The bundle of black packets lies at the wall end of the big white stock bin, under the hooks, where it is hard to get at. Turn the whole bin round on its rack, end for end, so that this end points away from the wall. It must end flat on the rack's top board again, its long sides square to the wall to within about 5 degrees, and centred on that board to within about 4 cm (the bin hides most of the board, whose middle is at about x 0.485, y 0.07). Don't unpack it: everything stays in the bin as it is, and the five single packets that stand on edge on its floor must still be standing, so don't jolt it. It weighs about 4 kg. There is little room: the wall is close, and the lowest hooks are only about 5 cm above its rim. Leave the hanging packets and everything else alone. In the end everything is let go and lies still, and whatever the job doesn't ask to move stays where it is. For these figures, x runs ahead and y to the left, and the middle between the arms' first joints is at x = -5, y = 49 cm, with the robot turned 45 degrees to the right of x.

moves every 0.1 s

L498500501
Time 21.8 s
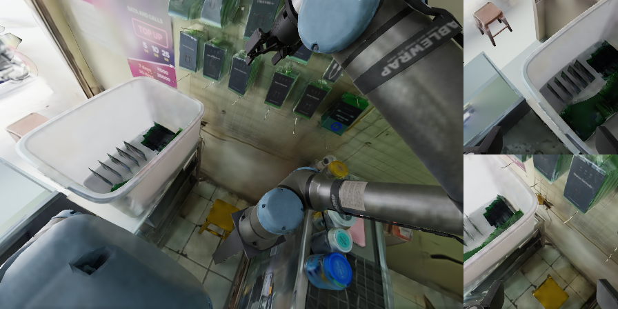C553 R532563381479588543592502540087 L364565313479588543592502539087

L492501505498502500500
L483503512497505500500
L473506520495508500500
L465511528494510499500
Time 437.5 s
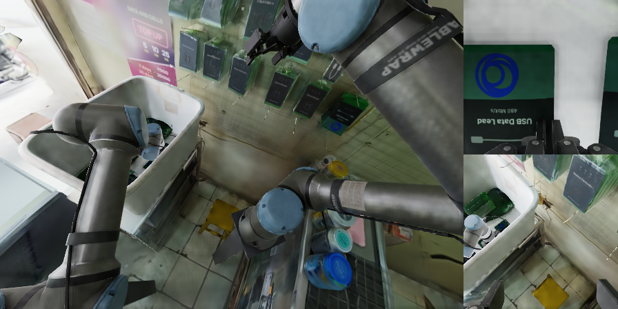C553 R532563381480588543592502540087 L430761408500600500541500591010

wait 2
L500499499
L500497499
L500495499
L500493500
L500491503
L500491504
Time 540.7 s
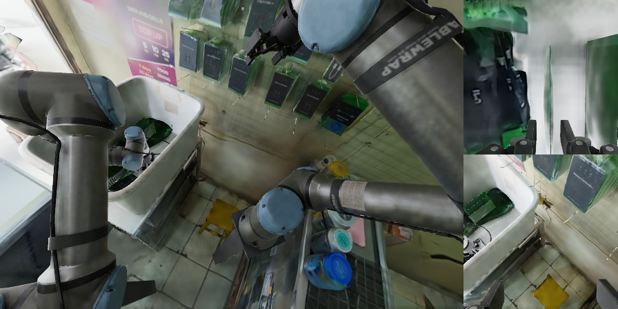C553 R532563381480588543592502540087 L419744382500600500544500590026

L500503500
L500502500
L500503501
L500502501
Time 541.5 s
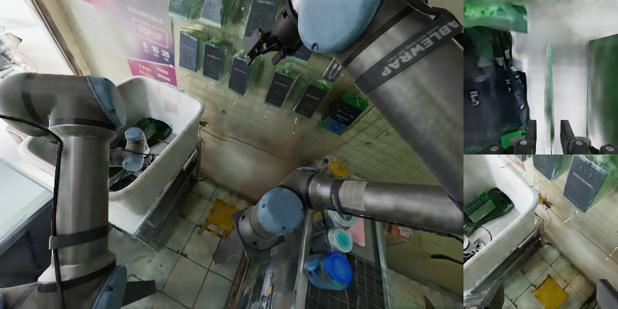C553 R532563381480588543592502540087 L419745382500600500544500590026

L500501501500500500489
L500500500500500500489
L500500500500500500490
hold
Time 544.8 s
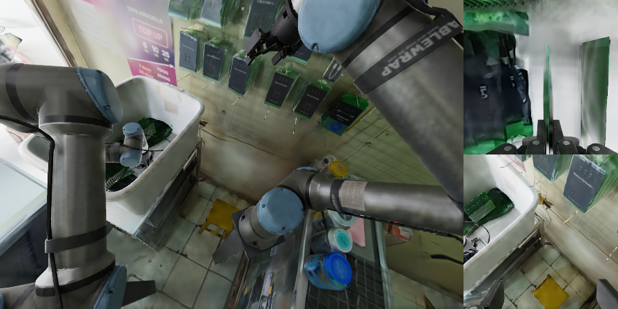C553 R532563381480588543592502540087 L419737383500600500544500590009

L501484501
L501484501
L501484502
L502483503
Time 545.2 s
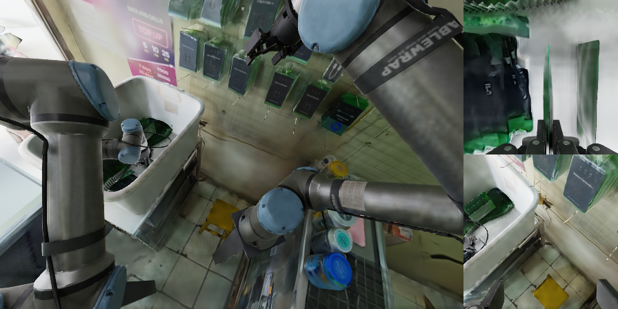C553 R532563381480588543592502540087 L419731383500600500544500590009

L502482503
L502483502
L502487501
L502488503
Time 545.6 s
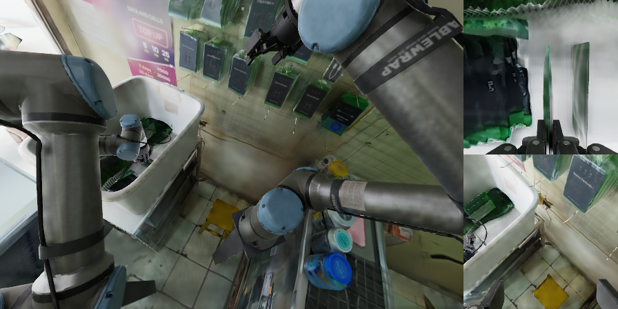C553 R532563381480588543592502540087 L419726384500600499544500590009

L503486504
L503483506
L503483506
L502483507
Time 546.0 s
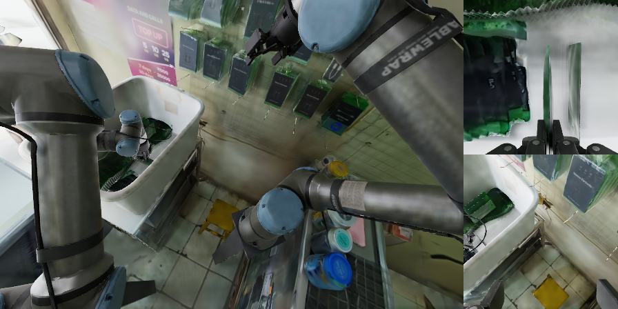C553 R532563381480588543592502540087 L420721385500600499544501590009

L502487505
L503488507
L504488508
L504485511
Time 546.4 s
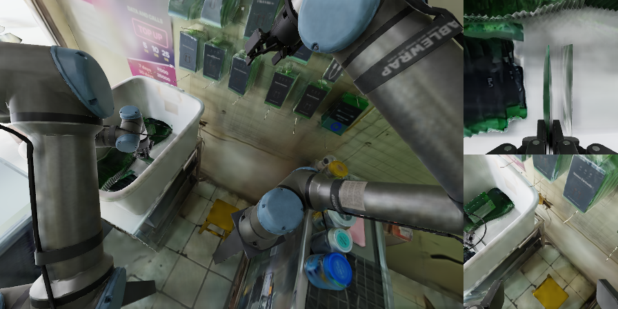C553 R532563381480588543592502540087 L421717387500600499544501590009

L504485510500499500492
L504485511
L504489508
L504492510
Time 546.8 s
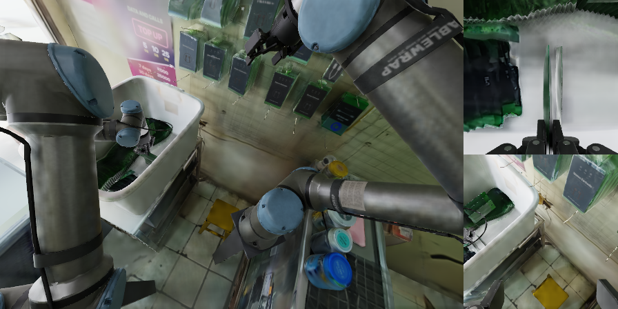C553 R532563381480588543592502540087 L422713390500600499543501590009

L506494512
L506494516
L507496515
L507496514
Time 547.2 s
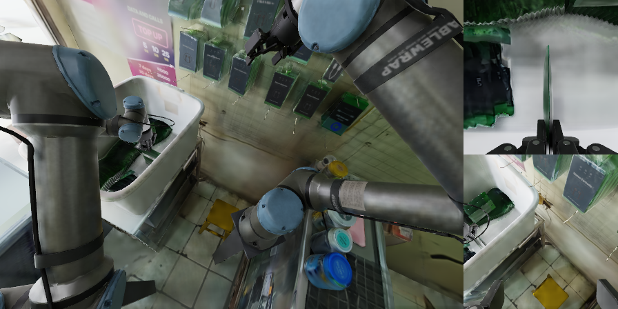C553 R532563381480588543592502540087 L423710396500600500543500590009

L505497509
L505502509
L505507510
L507509513
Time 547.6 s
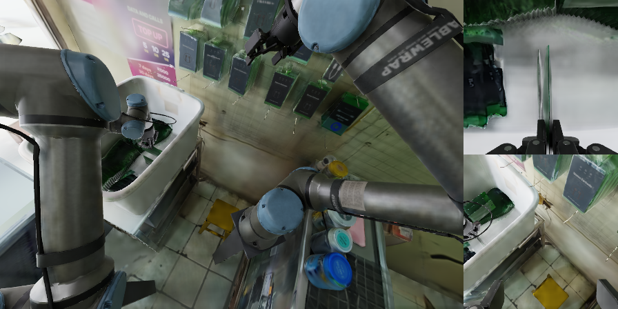C553 R532563381480588543592502540087 L425711400500600500543500590009

L507509513
L507509513
L505507509
L504509506
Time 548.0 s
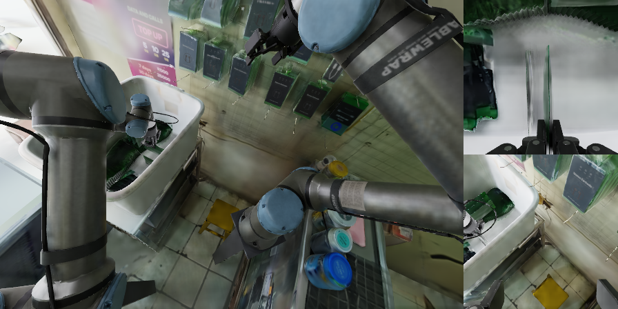C553 R532563381480588543592502540087 L426714404500600500543500590009

L504512506
L505515508
L505515508
L505514508
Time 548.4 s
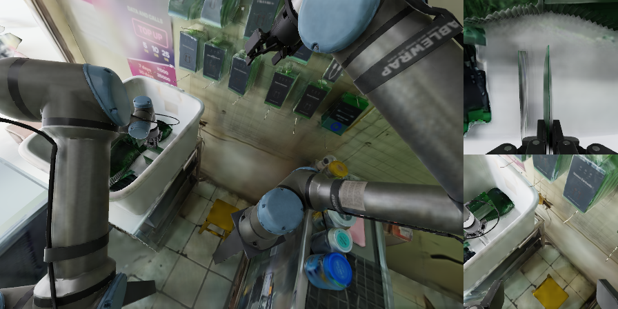C553 R532563381480588543592502540087 L427719407500600499543501590009

L504510505
L503511504
L503514503
L503517504
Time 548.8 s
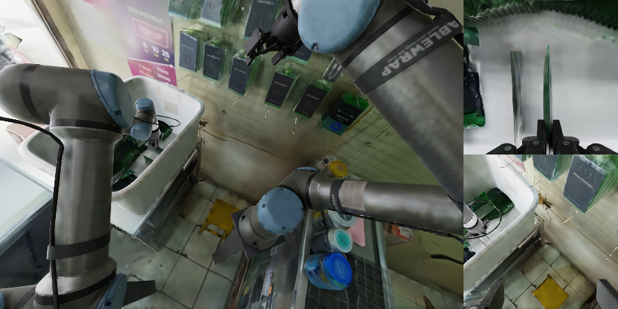C553 R532563381480588543592502540087 L428723408500600499543501590009

L503517504
L503517504
L503512503
L503512502500499500492
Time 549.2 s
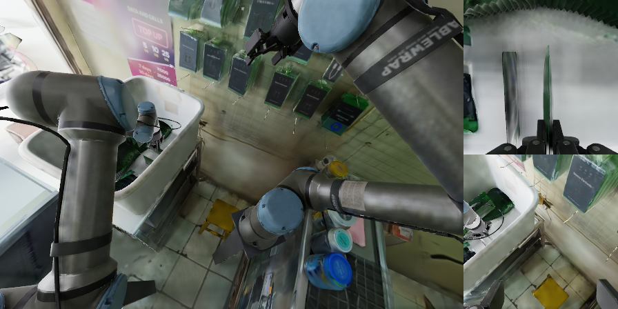C553 R532563381480588543592502540087 L428728409500600499543501590009

L503513501
L503517502
L502516501
L502515502
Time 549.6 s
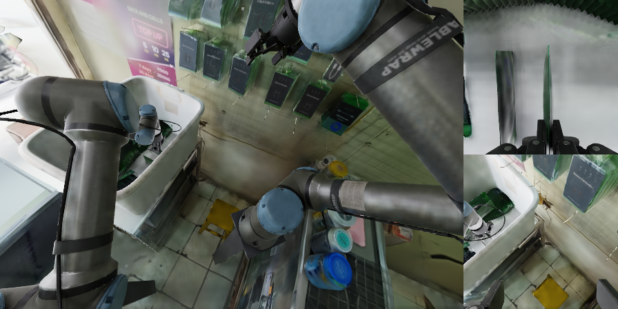C553 R532563381480588543592502540087 L429733410500600499542501591009

L502512501
L502511501
L501510500
L501511500
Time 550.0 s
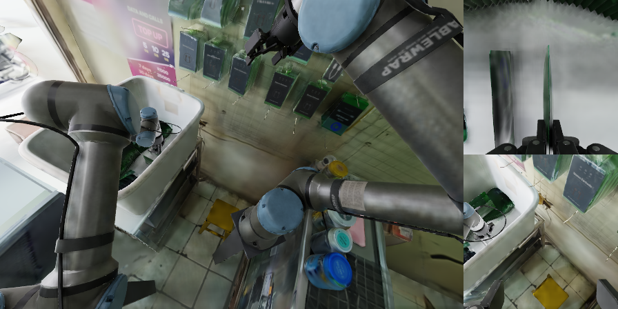C553 R532563381480588543592502540087 L429737410500600499542501591009

L501510500
L501509500
L501508500
L501507500
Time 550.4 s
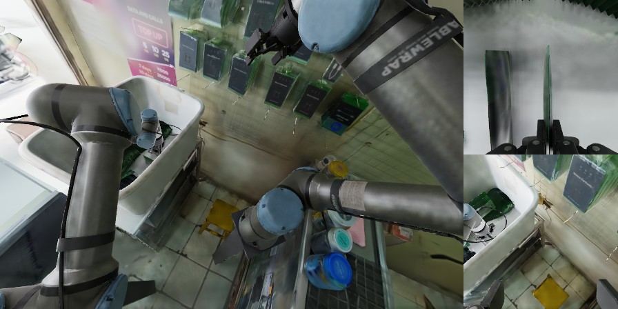C553 R532563381480588543592502540087 L429740410500600499542501591009

L501505500
L501504500
L501505500
L501506500
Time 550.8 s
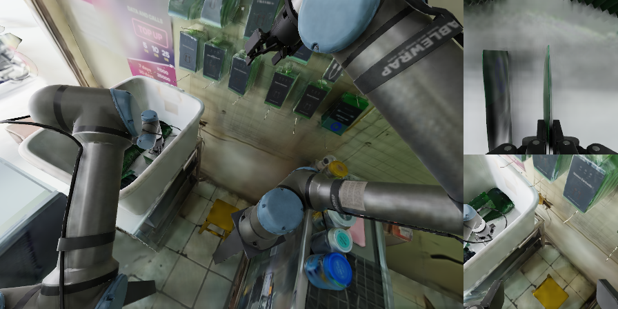C553 R532563381480588543592502540087 L429741410500600499542501591009

L501506500
L501505500
L501504500
L501503500
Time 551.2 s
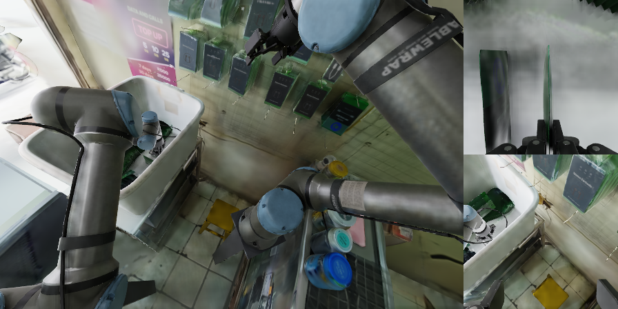C553 R532563381480588543592502540087 L429743410500600499542501591009

L501503500
L501503500
L501504500
L501504500
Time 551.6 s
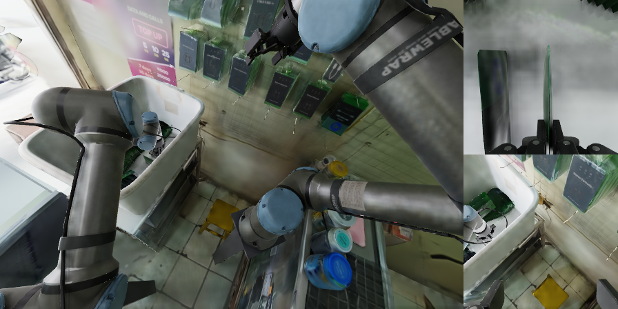C553 R532563381480588543592502540087 L429744410500600499542501591009

L501504500
L501503500
L501504500
L501504500
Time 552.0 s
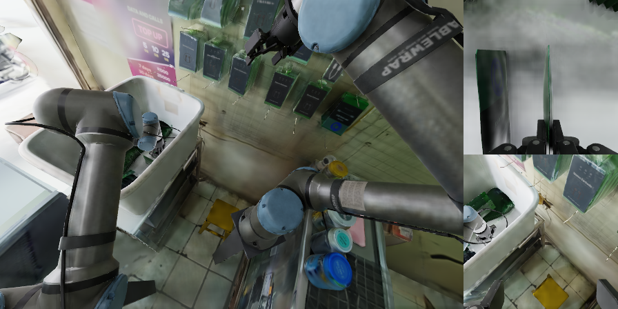C553 R532563381480588543592502540087 L429745410500600499542501591009

L501503500
L501503500
L501503500
L501502501
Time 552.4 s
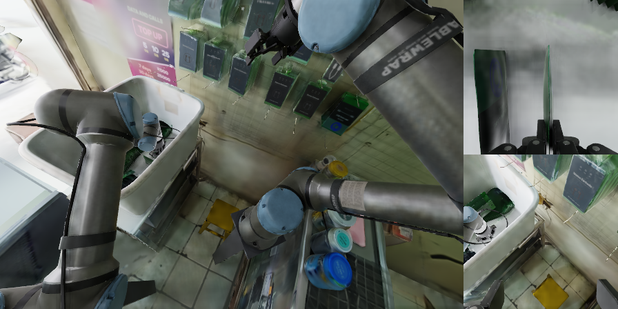C553 R532563381480588543592502540087 L429745410500600499542501591009

L501501501
hold
L502502499
L502501499
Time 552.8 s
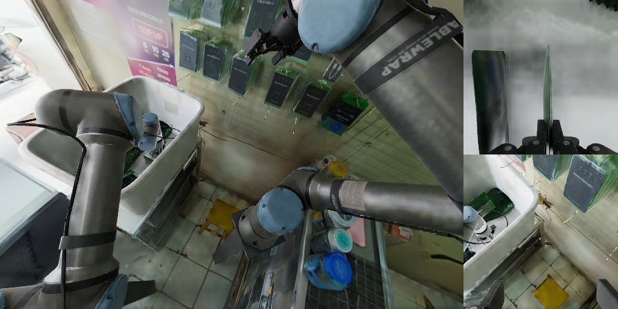C553 R532563381480588543592502540087 L429746410500600499542500591009

hold
hold
L500500500500500500514
hold
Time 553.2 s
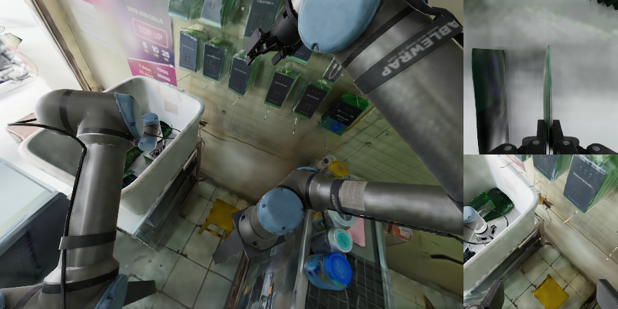C553 R532563381480588543592502540087 L429746410500600499542501591013

hold
L500500500500500500494
L500500500500500500490
L500500500500500500491
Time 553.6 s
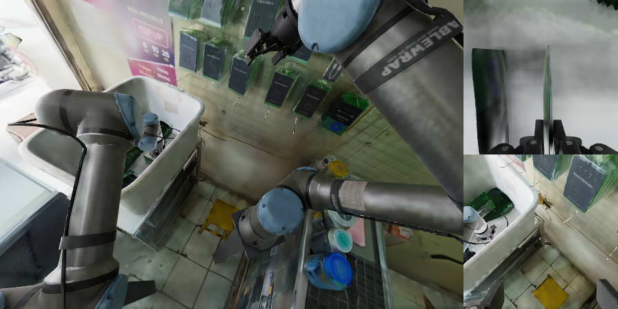C553 R532563381480588543592502540087 L429746410500600499542501591012

hold
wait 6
L500500500500500500506
L500500500500500500506
L500500500500500500505
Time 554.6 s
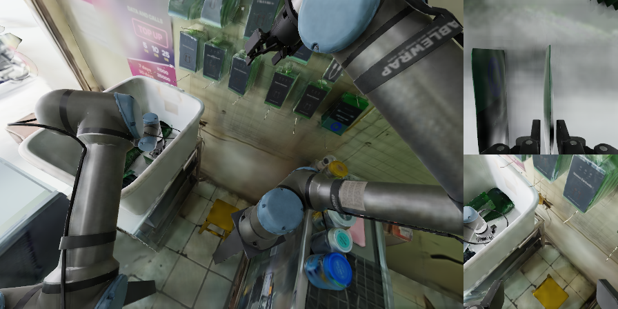C553 R532563381480588543592502540087 L429746410500600499542501591018

hold
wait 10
L500500500500500500506
L500499500500500500506
L500496500500500500505
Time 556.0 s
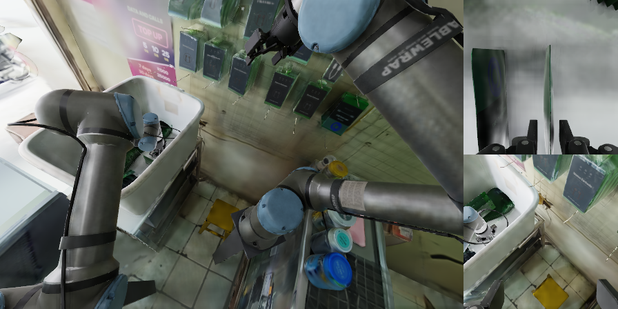C553 R532563381480588543592502540087 L429746410500600499542501591024

L500492500
L500486500
L500483501
L500481501
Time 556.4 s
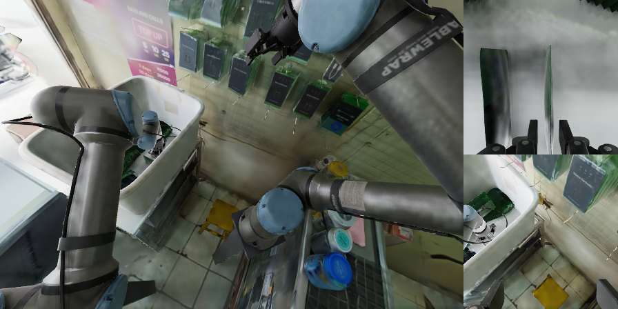C553 R532563381480588543592502540087 L429742410500600499542501591024

L500482501501497500500
L500481501501493500500
L499482501501491500500
L499483502500492500500
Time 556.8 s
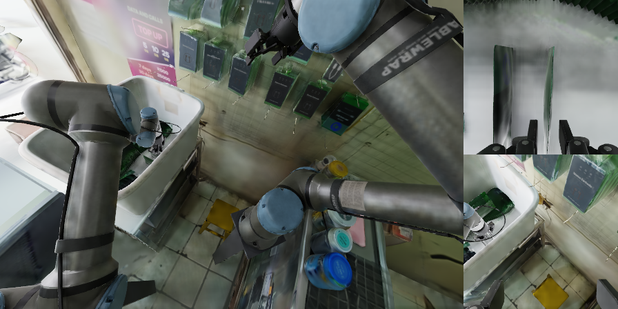C553 R532563381480588543592502540087 L429736410500600500535500594024

L498483502500492500500
L497483503500491500500
L496481504500491500500
L496482503500491500500
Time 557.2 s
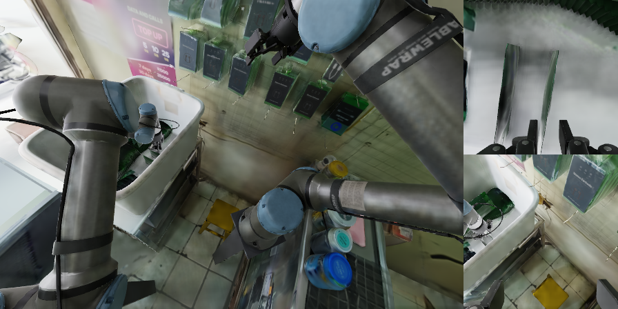C553 R532563381480588543592502540087 L428730411500600499525501597024

L496482503500491500500
L495482504501491500500
L494483505500491500500
L493483506500491500500
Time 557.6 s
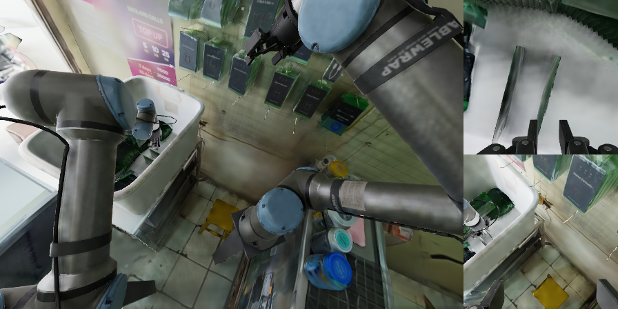C553 R532563381480588543592502540087 L427725412500600499513501599024

L493483507500491500500
L493483507501491500500
L492484509501491500500
L491486510501491500500
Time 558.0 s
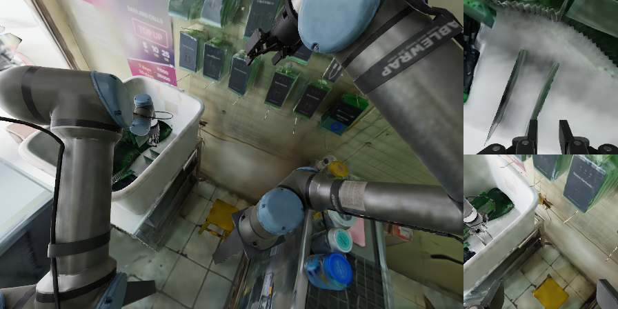C553 R532563381480588543592502540087 L425720414500600499502501600024

L490486511500491500500
L490486510500491500500
L490486510500491500500
L490487510501491500500
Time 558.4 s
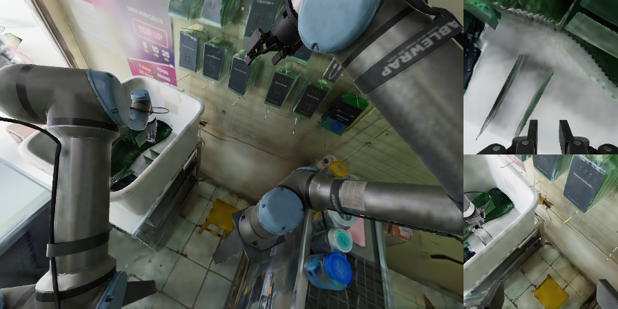C553 R532563381480588543592502540087 L422716417500600499491501600024

L489488511501491500500
L488489512501491500500
L488489512500491500500
L489490511500491500500
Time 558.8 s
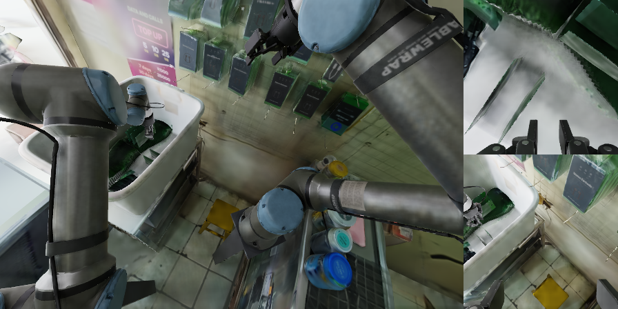C553 R532563381480588543592502540087 L418712421500600499480501598024

L488492510500491500500
L488494510500491500500
L487495511500491500500
L488495511500491500500
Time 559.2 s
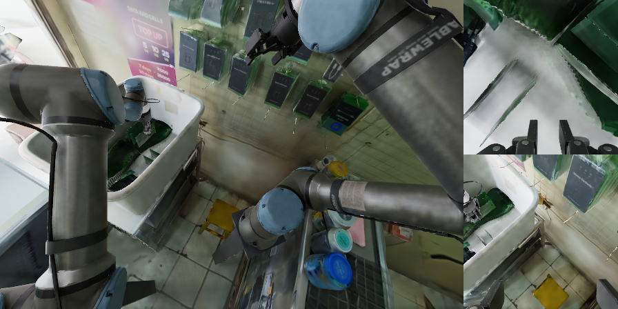C553 R532563381480588543592502540087 L414710425500600500469500595024

L488496510500491500500
L488496510500491500500
L487497511500491500500
L487497511500491500500
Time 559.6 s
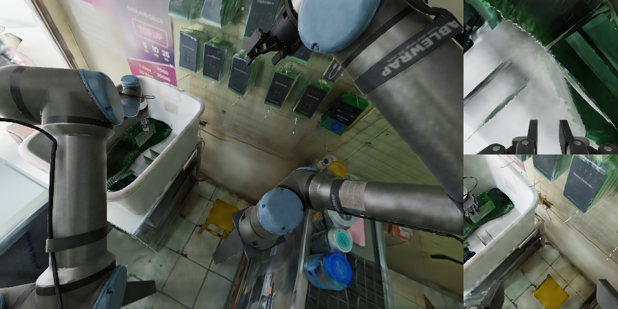C553 R532563381480588543592502540087 L410708429500600500458500591024

L487497511500491500500
L488497510500491500500
L487497511500491500500
L487498511500491500500
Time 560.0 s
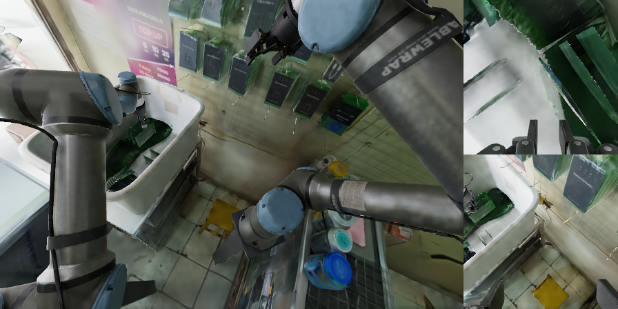C553 R532563381480588543592502540087 L406707433500600500448500586024

L486499511500491500500
L487499510500491500500
L487499510500491500500
L487499510500491500500
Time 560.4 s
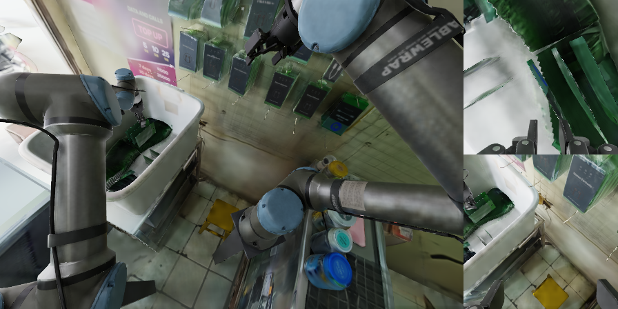C553 R532563381480588543592502540087 L402706437500600500439500579024

L486500511500491500500
L486501510500491500500
L486502510500491500500
L486501510500491500500
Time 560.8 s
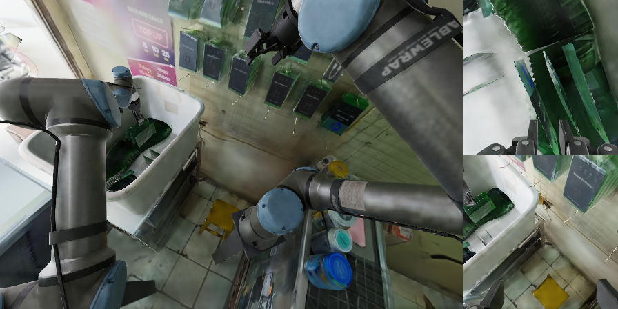C553 R532563381480588543592502540087 L397706441500600500431500572024

L486502510500491500500
L486503510500491500500
L486505509500491500500
L486504509500491500500
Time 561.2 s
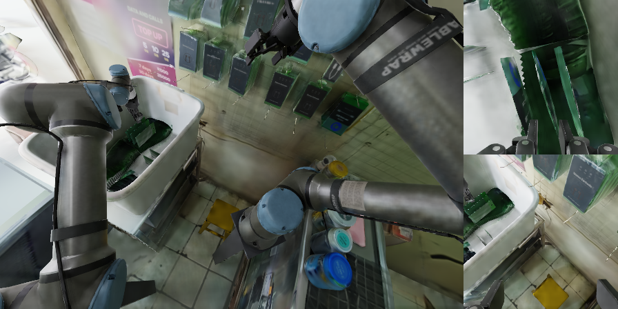C553 R532563381480588543592502540087 L393707445500600500423500564024

L487504508499492500500
L491503506499495500500
L492505504500495500500
L493506503500495500500
